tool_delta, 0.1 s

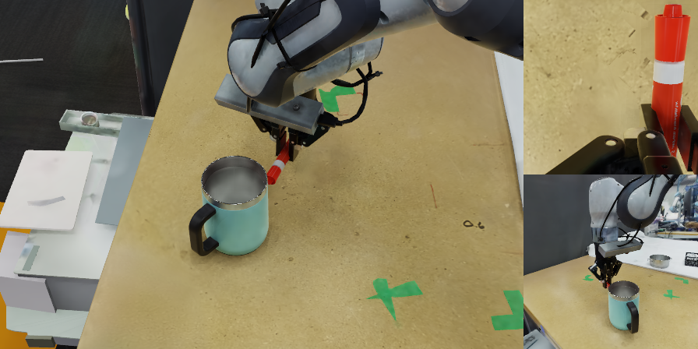R 34 802 794, 0 100 2, -90 0 43, 16. Camera 860, 0 73 68, 100 0 0

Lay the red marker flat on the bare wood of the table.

R501499495500502499484
